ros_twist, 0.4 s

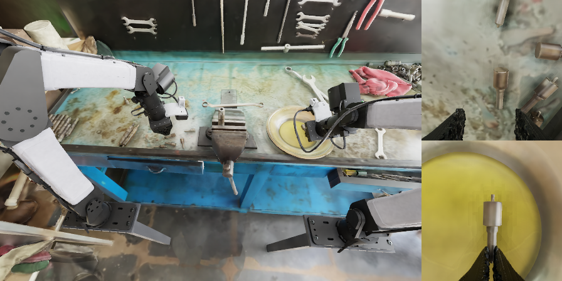R 320 -315 32, 43 8 -90, 21 -98 2, 6. L 306 214 49, 8 -4 -100, -92 -38 -6, 41. Camera -87 2 563, 56 6 -83, 7 -100 -3

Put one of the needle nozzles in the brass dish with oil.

right_twist: {linear: {x: -0.001, y: 0.000, z: -0.002}, angular: {x: 0.00, y: 0.00, z: -0.01}}
right_gripper: {position: 0.000}
left_twist: {linear: {x: 0.000, y: 0.000, z: 0.000}, angular: {x: 0.00, y: 0.00, z: 0.00}}
left_gripper: {position: 0.042}
